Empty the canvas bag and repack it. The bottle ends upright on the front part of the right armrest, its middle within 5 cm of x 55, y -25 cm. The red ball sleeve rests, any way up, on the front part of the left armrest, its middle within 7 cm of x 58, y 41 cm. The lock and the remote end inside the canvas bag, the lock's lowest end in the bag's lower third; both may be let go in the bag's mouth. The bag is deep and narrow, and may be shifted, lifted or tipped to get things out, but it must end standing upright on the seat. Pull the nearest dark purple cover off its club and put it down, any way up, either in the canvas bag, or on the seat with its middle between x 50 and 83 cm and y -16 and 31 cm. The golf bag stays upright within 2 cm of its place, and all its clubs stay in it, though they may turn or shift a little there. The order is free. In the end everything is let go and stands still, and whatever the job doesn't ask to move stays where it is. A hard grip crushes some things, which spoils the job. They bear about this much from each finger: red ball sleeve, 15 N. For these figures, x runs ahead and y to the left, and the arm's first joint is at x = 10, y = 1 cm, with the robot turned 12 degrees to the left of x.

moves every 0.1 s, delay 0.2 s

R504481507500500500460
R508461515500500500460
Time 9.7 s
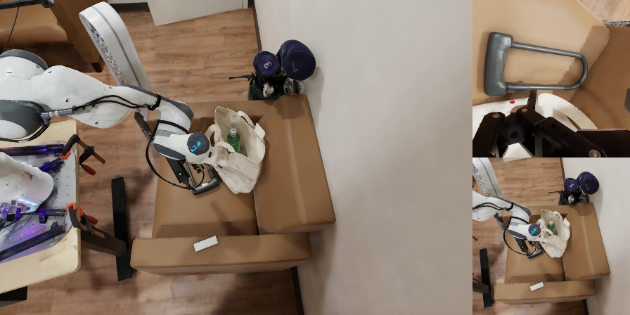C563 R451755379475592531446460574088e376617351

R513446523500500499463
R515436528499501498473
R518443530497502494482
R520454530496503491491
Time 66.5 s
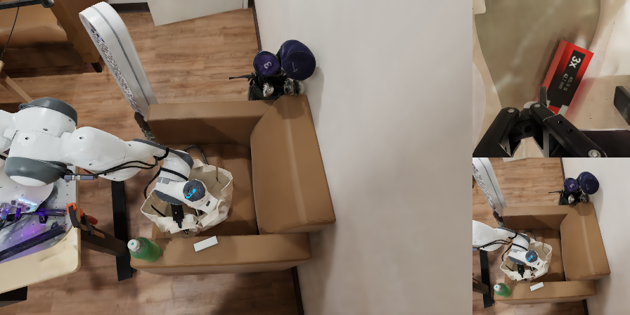C563 R457788342487597521477476594070e386638332

R514532499490515498500
R514529499490512497500
R513523499493509497500
R512521497494507497500
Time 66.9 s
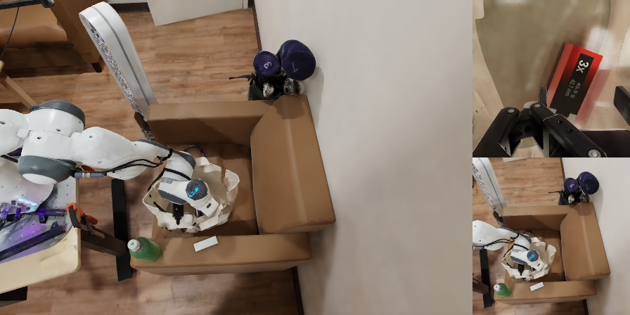C563 R458794343488598517493482598070e387643336

R512521495494507497500
R511522494494508497500
R511523495493508496500
R511524496493508496500
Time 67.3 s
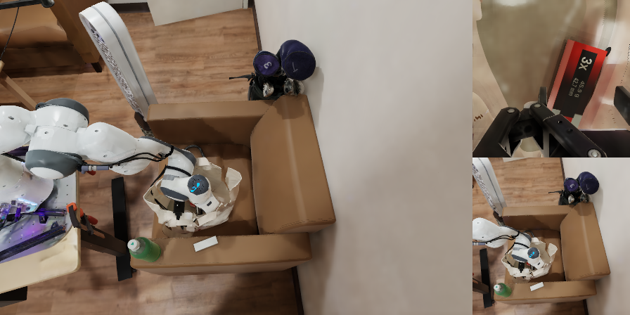C563 R460796343489599512499487599070e387646340

R511522498495506496500
R510519499496504496500
R510517499498503497500
R509515500499502497500
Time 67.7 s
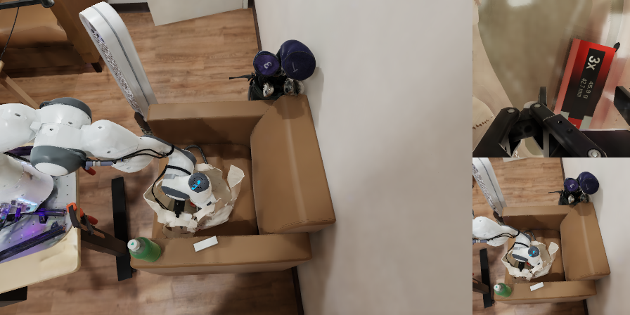C563 R460799342490599508504493600070e388648343

R508514500499502497500
R508513501499501497500
R507511501499501497500
R506510502499500497500
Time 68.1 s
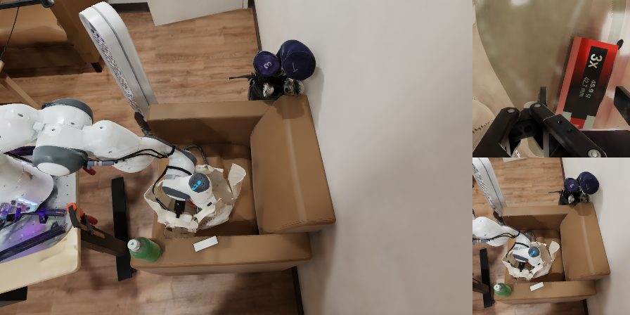C563 R461800341490599507506493600070e388650343

R505509502
R504508502
R503506502
R502505502
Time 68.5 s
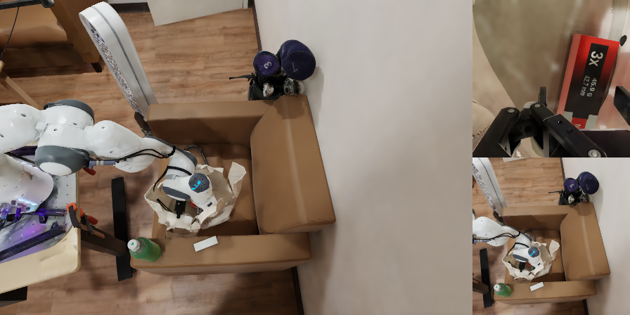C563 R462801341492599507506494600070e388651344

R502504503
R502504503
R501504504
R501504504
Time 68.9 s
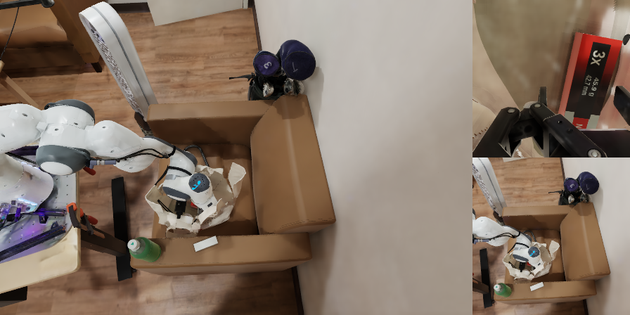C563 R462802341492600506506494600070e388652344

R504508509500503499500
R507511513500506499500
R508512515500507499500
R507514516500506500500
R506515515500505500500
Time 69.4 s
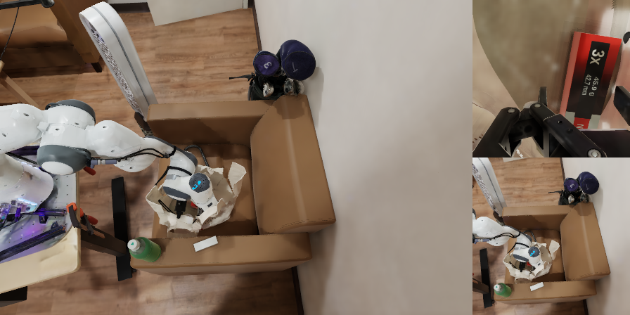C563 R463803341492600506509495599070e388653345

R505514513501505500500
R504513514502504500500
R502514514502503501500
R501515514502502501500
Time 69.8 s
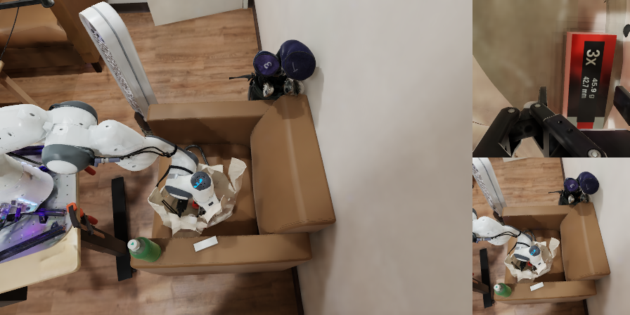C563 R464805342493600504513497599070e388656346

R500516514
R498516513
R498514513503501501482
R497512512503501501482
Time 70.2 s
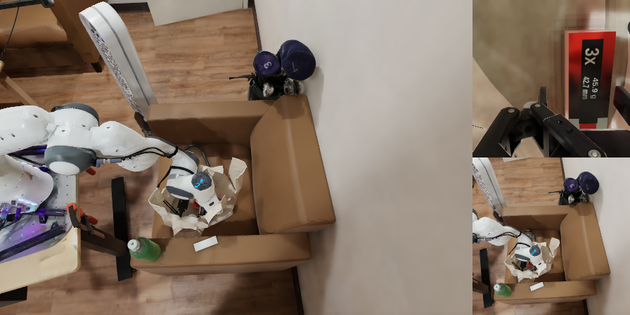C563 R465807343494600504514497599070e388658347

R497510511502501502485
R497507507502501502494
R496506506
R496506506
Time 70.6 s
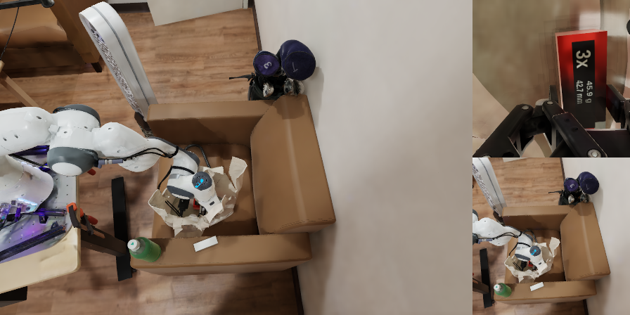C563 R465809344494600505514496599052e388660347

R496505506
R496505506
R496505506
R496505506
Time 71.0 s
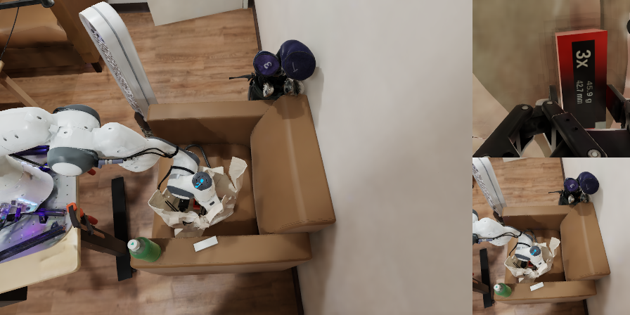C563 R466809344494600505514496599052e388661347

R496505506
R496505506
R496505506
R496505506
R496505506
R496505506
R496505506
R496505506
R496505506
R496506507502497502500
R497507507502494501500
R497508508502490501500
R497509508502488501500
R496508507502489502500
R495508507502491502500
R494508506502493502500
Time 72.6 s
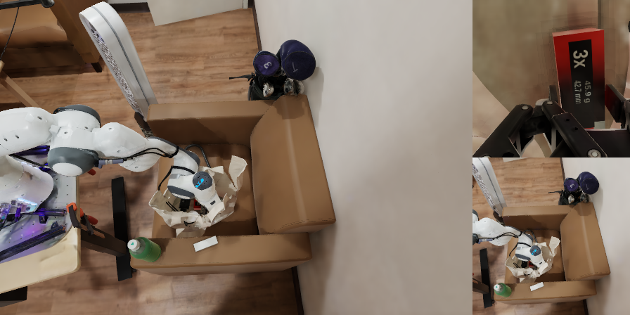C563 R466809345495600505509496599052e388661347

R494508505502494502500
R493508505502495502500
R493508505502495502500
R493508505502495502500
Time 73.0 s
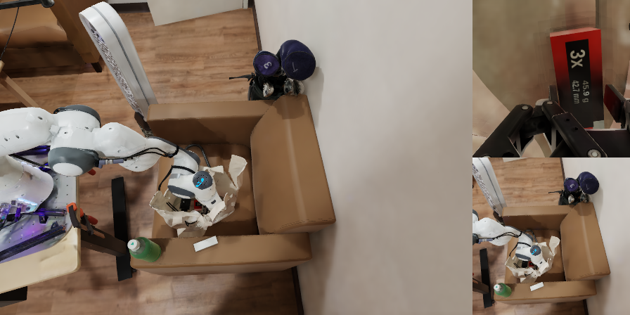C563 R467809345495600505507495600052e388661347

R493508505502495502500
R493508505502495502494
R493508505502495502494
R493508505502495502500
R493508504502495502500
R493508504502496502500
R493508504502496502500
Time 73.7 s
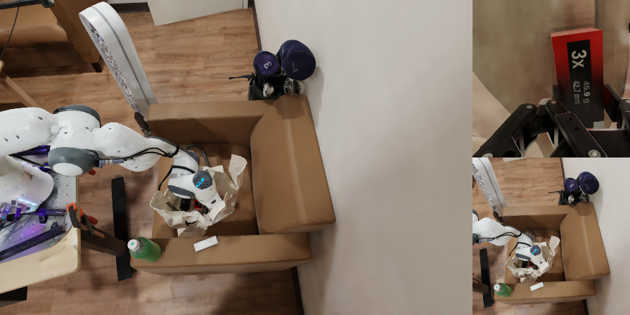C563 R467809345495600505506495600046e388661347

R493508504502496502500
R493508504502496502500
R493508504502496502500
R493508504502496502500
R493508504502496502500
R493508504502496502500
R493508504502496502500
R493508504502496502500
R493508504502496502500
R493508504502496502500
R493508504502496502500
R493508504502496502500
R493508504502496502507
R493508504502496502507
R493507504502496502505
R494506504502496502500
R494506504502496502500
R494506504502496502500
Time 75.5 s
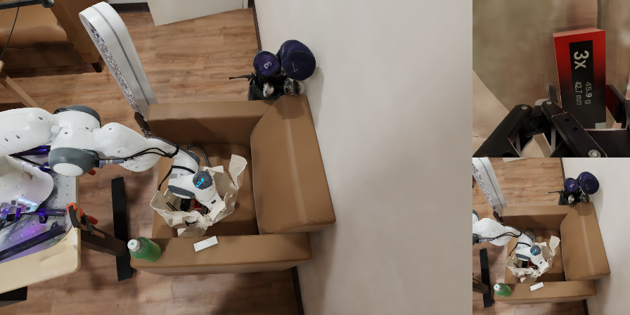C563 R466809345495600505506495600053e388662347

R494506504502496502500
R494506504502496502500
R494506504502496502500
R494506504502496502500
R494506504502496502493
R494506504502496502493
R494506503502496502495
R494506503502496502500
R494506503502496502500
R494506503502496502500
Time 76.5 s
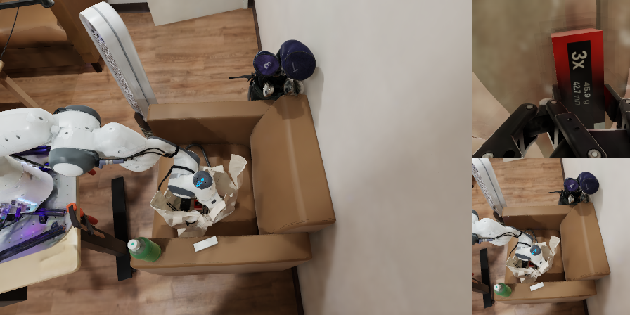C563 R466809346495600505506495600046e388662347

R494506503502496502500
R494506503502496502500
R494506503502496502500
R494506503502496502500
R494506503502496502500
R494506503502496502500
R494506503502496502500
R494506503502496502500
R494506503502496502500
R494506503502496502500
R494506503502496502500
R494506503502496502500
R494506503502496502506
R494506503502496502506
R494506503502497502505
R494505503502497502500
R494505503502497502500
R494505503502497502500
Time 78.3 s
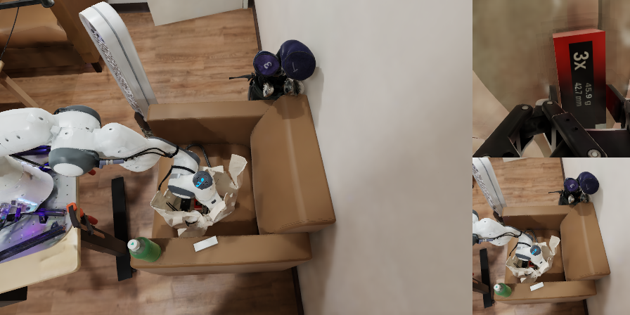C563 R466810346495600505505495600052e388662347

R494505503502497502500
R494505503502497502500
R494505503502497502500
R494505503502497502500
R494505503502497502493
R494505503502497502494
R494505503502497502495
R494505502502497502500
R494505502502497502500
R494505502502497502500
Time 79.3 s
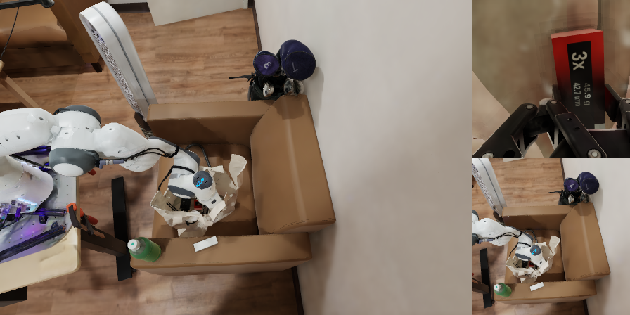C563 R466810346495600505505495600046e388662347

R494505502502497502500
R494505502502497502500
R494505502502497502500
R494505502502497502500
R494505502502497502500
R494505502502497502500
R494505502502497502500
R494505502502497502500
R494505502502497502500
R494505502502497502500
R494505502502497502500
R494505502502497502500
R497498501501498501500
R501490500500500500500
R501478499
R502465499
R502453498
R498446496
R491456494
R485468493499500503500
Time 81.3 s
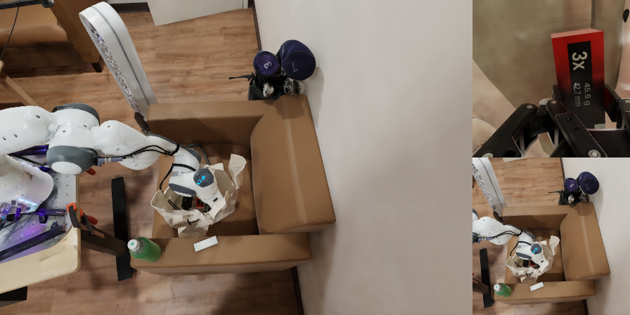C563 R470804347497600505505495600046e388659348

R482480493499500504500
R482486494499500504500
R484488494499500504500
R485488494499500504500
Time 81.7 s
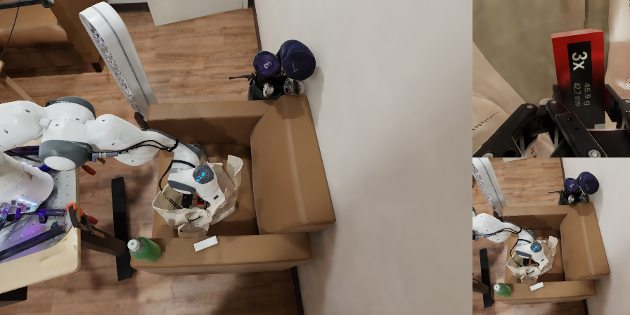C563 R471798347498600506505494600046e388652348

R487488495500500503500
R487491496500500503500
R489496497
R492500498
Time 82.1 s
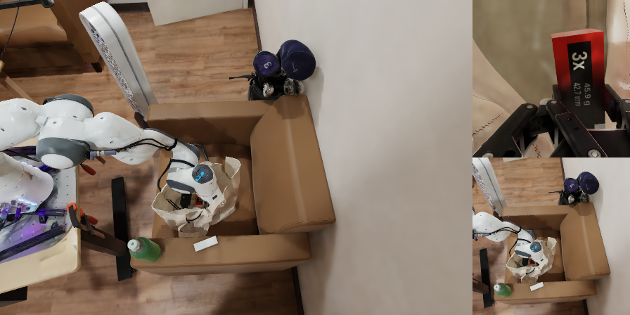C563 R470796346497600505506495600046e387650348

R496503499
R500503500
R502503500
R503502500
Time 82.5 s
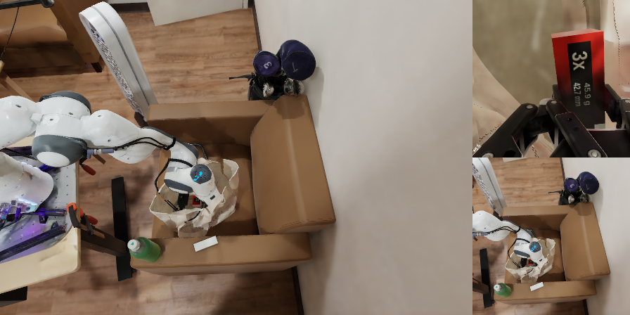C563 R467794345495600505506495600046e387647348

R503502500
R503502500
R503502500
R503502501
R503502501
R503502501
R503502501
R503502501
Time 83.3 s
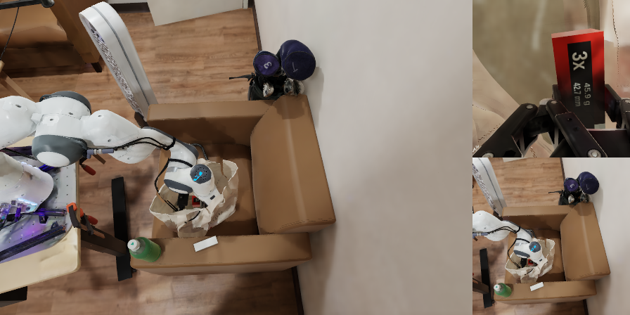C563 R466794345495600505506495600046e387647348

R503502501
R503502501
R502503500
R502502500
R501502500
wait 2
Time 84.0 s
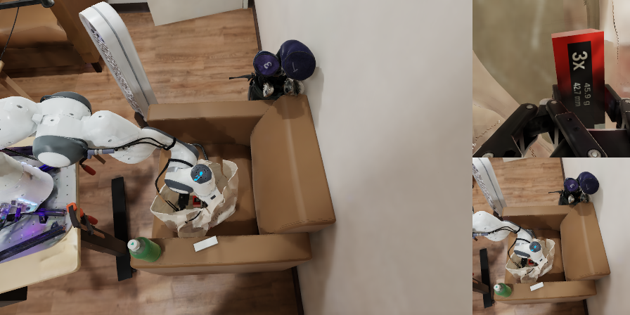C563 R467794345495600505505495600046e387648348

hold
hold
hold
R501480499
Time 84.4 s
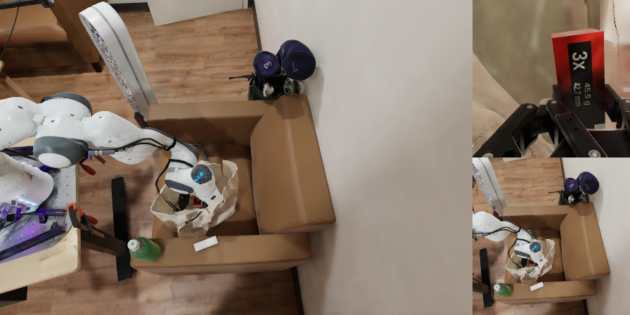C563 R467795345495600505506495600046e387648348

R502461498
R502442497
R498429496
R492422494
R488420494
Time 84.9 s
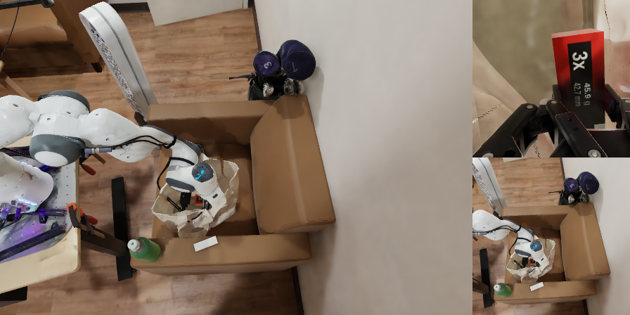C563 R471788345497600506505494600046e386644347

R484421494499500503500
R483423494499500503500
R481424496498500503500
R481425497498500502500
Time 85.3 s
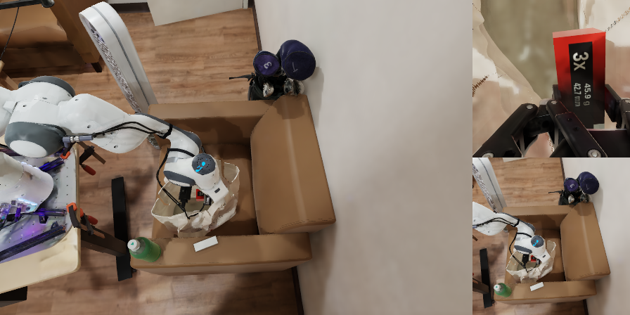C563 R474768344497600507505494600045e383630347

R480424498
R479424499
R478422500499501502500
R478422501499502502500
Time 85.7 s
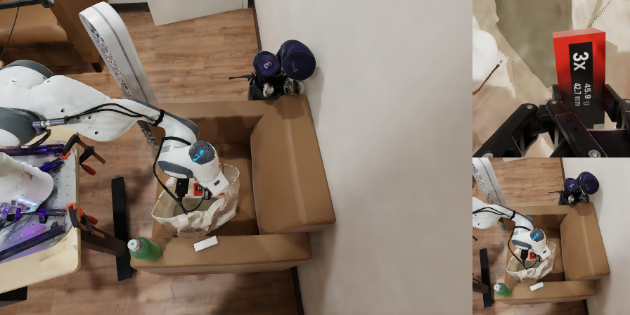C563 R475750343497600506504494600045e378619347

R477423503499502502500
R477425505499503502500
R473437517499503502500
R471449527499503502500
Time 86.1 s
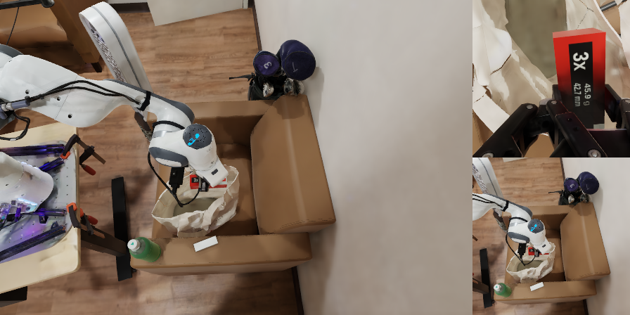C563 R474726343497600506503494600045e370607347

R467468538499502502500
R466483543499502502500
R466492544499502502500
R466496544499502501500
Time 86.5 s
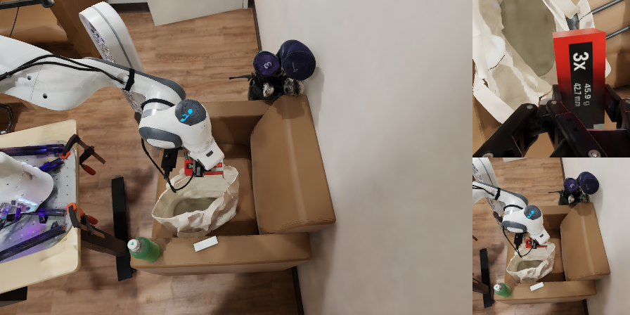C563 R471712351496600506503494600045e363600348

R468497544
R469497544
R475496532500503499500
R475497531500503499500
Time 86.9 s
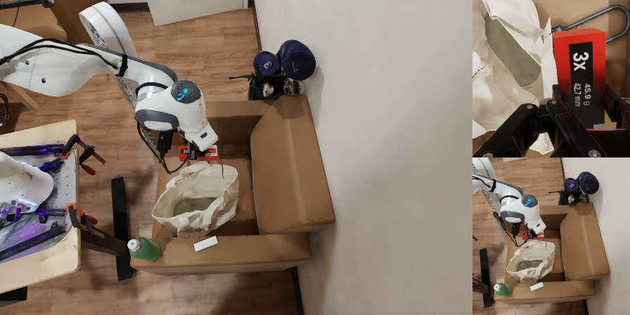C563 R465712365494600505503495600045e360597352

R474499532
R472500537500502498500
R475499529
R473500531
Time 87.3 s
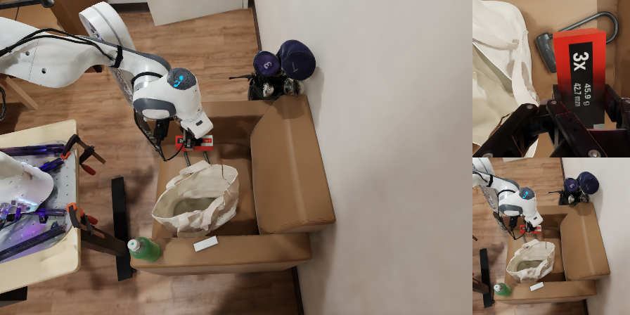C563 R460713376493600505503495600045e358596355

R472502531499501498500
R469503535
R474502527
R472503528500501497500
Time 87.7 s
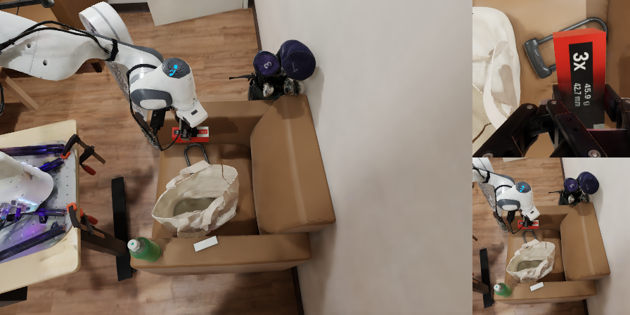C563 R455714386494600504502496600045e356596358

R470505528500501497500
R467507532500500497500
R471504524
R470504525
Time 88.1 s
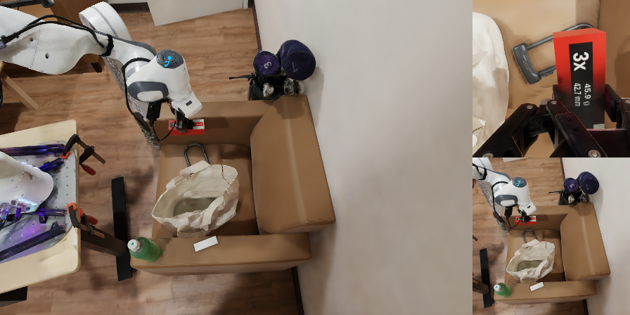C563 R450717396495600504500496600045e354595361

R470505526499501497500
R467507530499500497500
R471505523500501497500
R471506525500501497500
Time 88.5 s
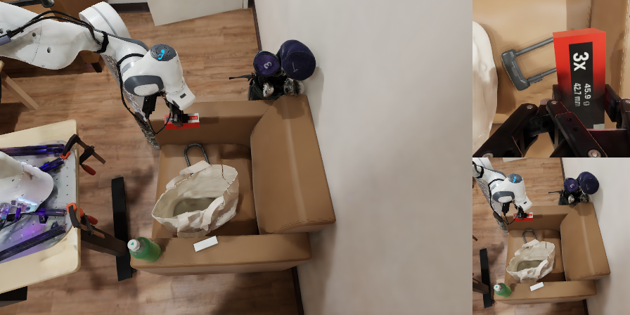C563 R444721406496600503498497600045e352595364

R471507525500501497500
R468509529499500497500
R473506523
R473508525
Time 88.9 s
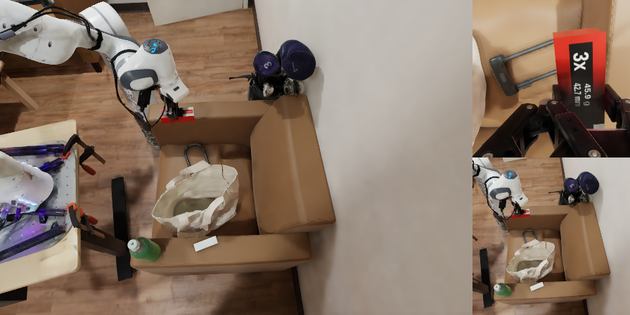C563 R438724415497600502496497600045e350595367

R474510526500501497500
R472514530500500497500
R477512523
R477515524
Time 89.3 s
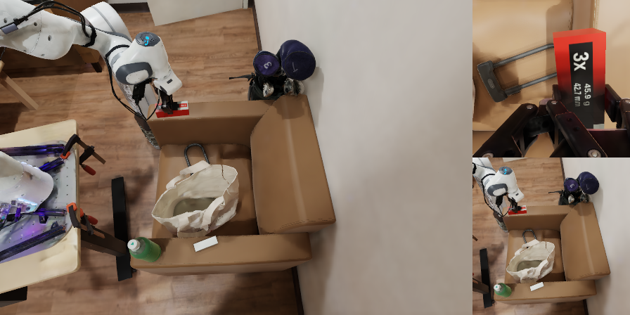C563 R431726424498600502494498600045e348596371

R477516526499501497500
R476517528
R476524530499500497500
R478529530
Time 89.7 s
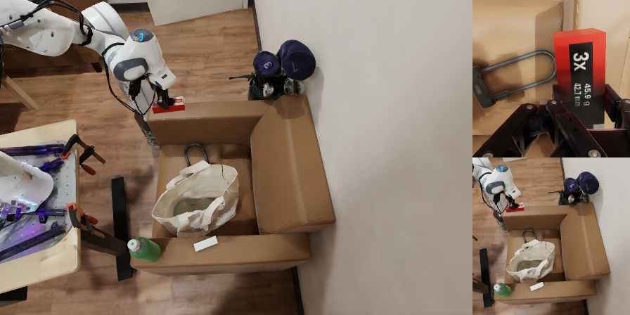C563 R425730433499600501492499600045e347597375

R486526523
R492530519
R497531515
R499530513
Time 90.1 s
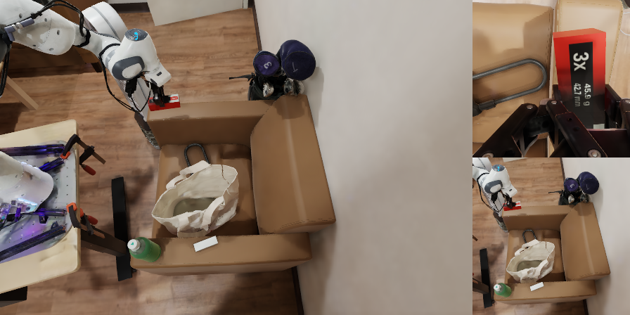C563 R418738441500600500490500599045e347601380

R500523510
R500519509
R500516509
R500514508
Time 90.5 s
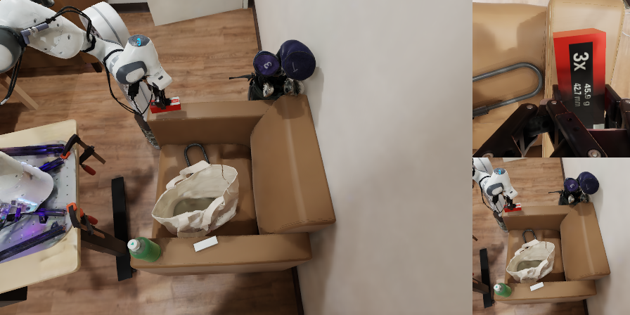C563 R417746444500600500490500599045e350606384

R499513507
R499511506
R499510505
R499509504
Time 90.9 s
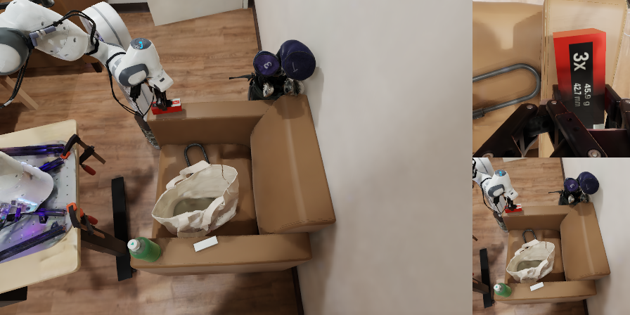C563 R417750445501600500490500599045e351609386

R500509504
R499509503
R499507503
R499504503
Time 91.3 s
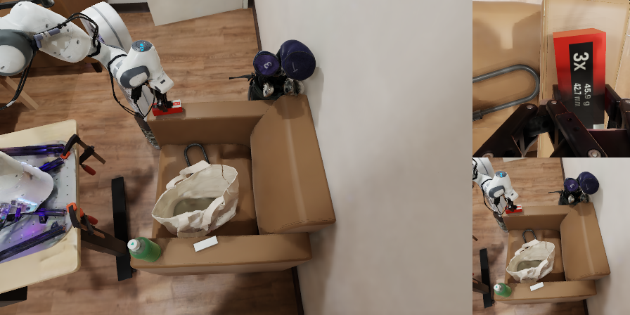C563 R417753445501600500490500599045e352611387

R499502503
R499500504
R499500503
R499500503
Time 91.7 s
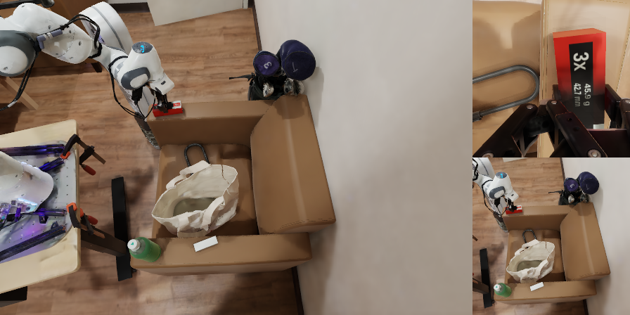C563 R417754445501600500490500599045e352612387

hold
hold
R500500498
R500500497
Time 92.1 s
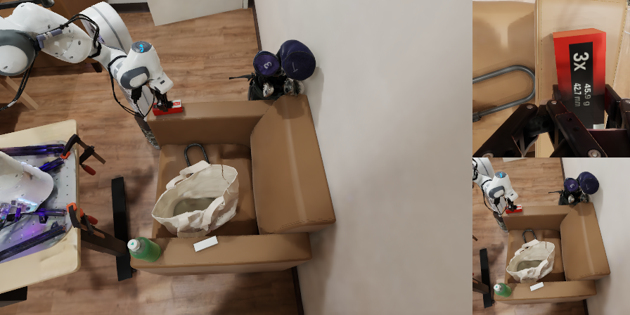C563 R417754447502600501492500600045e352612388

R500500498
hold
hold
hold
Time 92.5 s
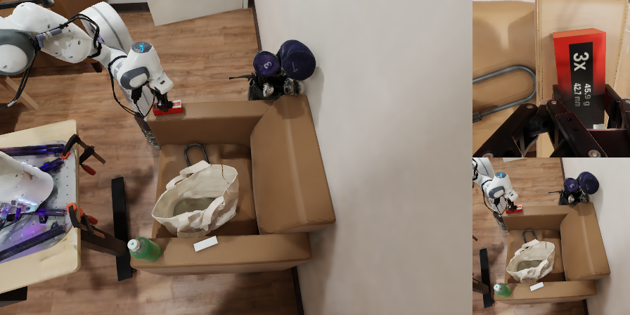C563 R417754447502600501492500600045e351612388

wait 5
R499499499500499500525
R500499499500499500525
R500499500500499500522
R500499500500499500513
R500499500500500500505
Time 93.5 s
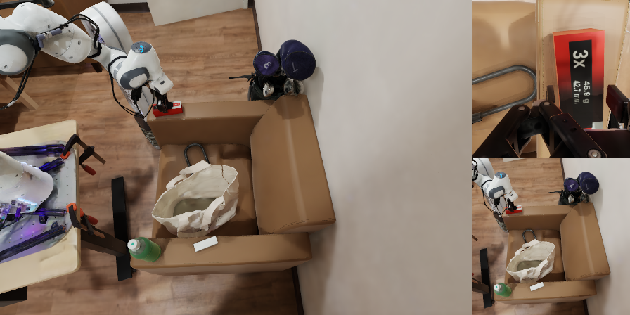C563 R417755446502600500492500600057e351612388

hold
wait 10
R500479500
R500459500500500501500
R503452490500504502469
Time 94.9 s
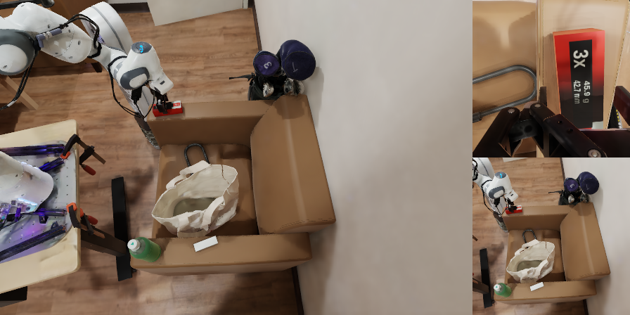C563 R417754446502600501492500600070e351611388

R504453478499508503469
R508469463498514503472
R511485454498518503481
R511497455498518503491
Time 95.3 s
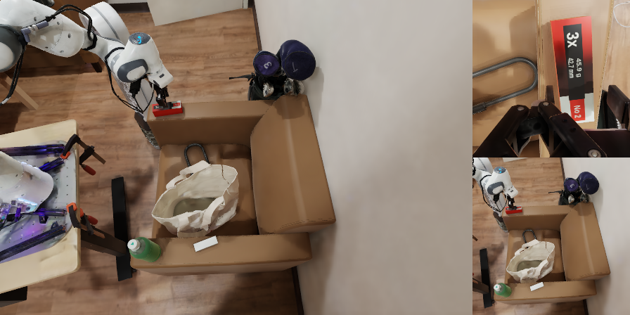C563 R420743445503600502496498600053e349606385

R512502454499519503500
R514502455499520503500
R513501460500519502500
R515500460500520501500
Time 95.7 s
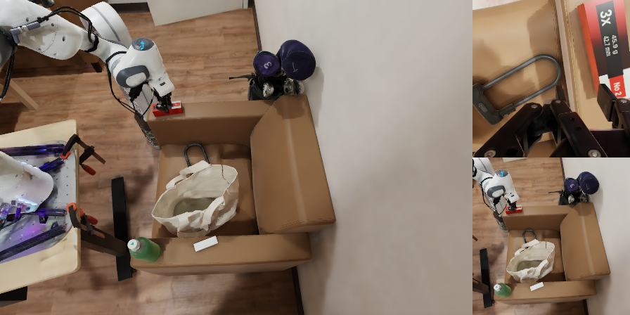C563 R425741432502600500514500599039e349602381

R516500460501521501500
R515500463501519501500
R516504462501521500500
R516508461501522500500
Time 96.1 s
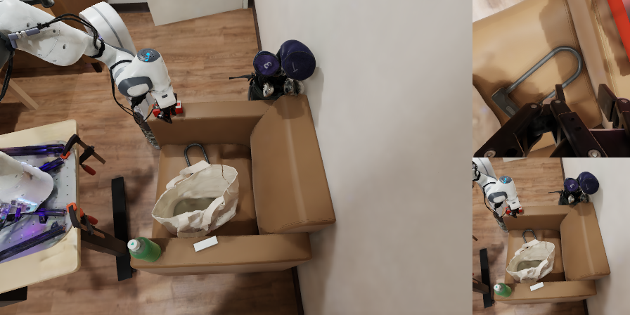C563 R430741420500600500533500595040e350602378

R512509470500519500500
R511520474500520500500
R511530478500522500500
R509531485500518500500
